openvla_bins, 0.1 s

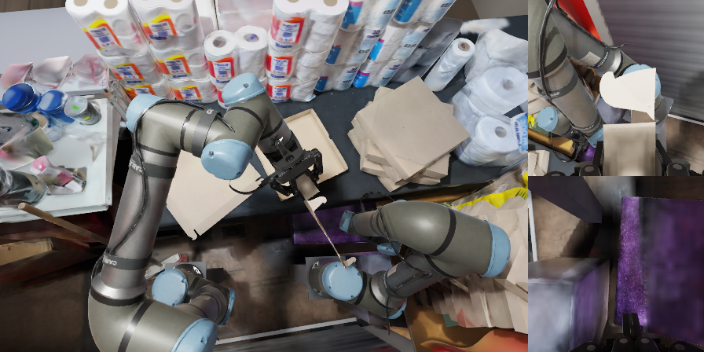R 473 226 1312, -7 34 94, -12 -94 33, 0. L 110 36 710, 49 64 59, -82 56 7, 40. Camera 1205, 3 -29 -96

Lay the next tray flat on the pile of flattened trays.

137 127 133 134 134 120 0 128 128 128 128 128 128 0
